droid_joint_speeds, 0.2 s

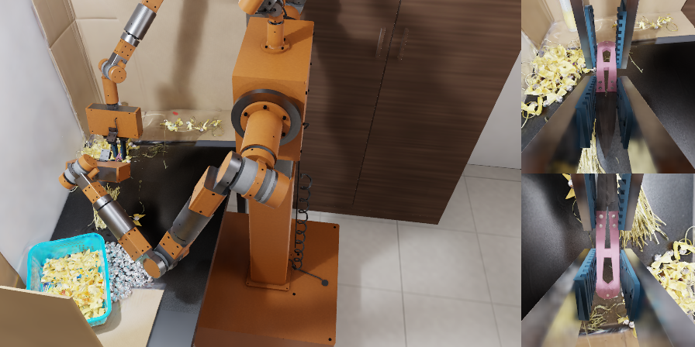R joints 18 114 -56 -63 -19 -39 136, 495 12 150, 0 26 -97, 100 0 0, 18. L joints -118 -87 119 -98 -59 85 45, 495 57 146, 1 -80 -60, -100 0 -1, 15. Camera -106 989 1196, 10 -67 -74, -99 -14 0

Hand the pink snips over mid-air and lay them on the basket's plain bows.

[0.00, 0.00, 0.00, 0.00, 0.00, 0.00, 0.00, 0.86, 0.00, 0.00, 0.00, 0.00, 0.00, 0.00, 0.00, 0.88]
